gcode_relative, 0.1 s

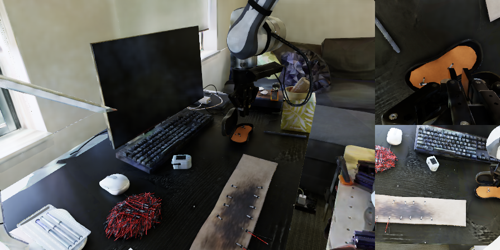R 464 -219 117, -6 0 -100, 37 93 -3, 13. Camera 158 611 497, 50 -75 -44, -84 -54 -5

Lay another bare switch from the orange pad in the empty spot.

G91 G1 X0.4 Y0.3 Z-10.0 A-0.1 B-0.1 C-0.8 S13.3
